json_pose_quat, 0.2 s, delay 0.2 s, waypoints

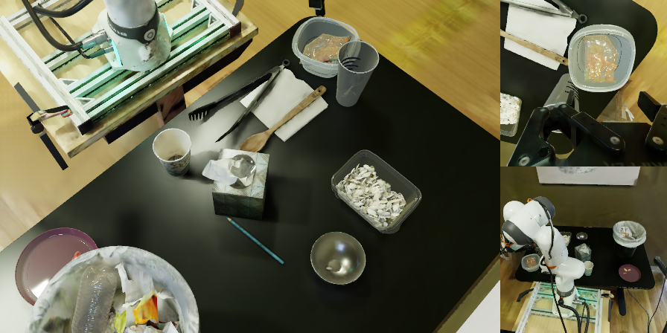R 268 374 226, 21 9 -97, -47 88 -2, 88. Camera 863 -366 1168, -35 30 -89, 64 77 0
{"arm": {"position": [0.268, 0.374, 0.226], "rotation": [0.113, -0.242, 0.964, 0.017], "gripper": 0.088}}

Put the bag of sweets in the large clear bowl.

{"arm": {"position": [0.268, 0.375, 0.225], "rotation": [0.117, -0.244, 0.963, 0.019]}}
